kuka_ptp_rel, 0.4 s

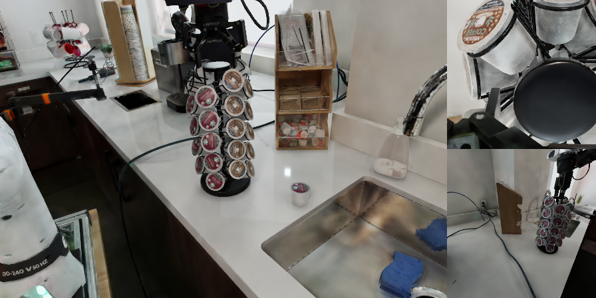R joints 13 -15 -1 -119 -1 105 -35, 474 97 331, 0 -1 -100, -73 69 0, 87. Camera 193 -558 508, 34 80 -49, 90 -43 -8

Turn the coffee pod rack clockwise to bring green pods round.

PTP_REL {A1 -0.02, A2 -0.04, A3 0.00, A4 -0.08, A5 0.00, A6 0.04, A7 -0.03}
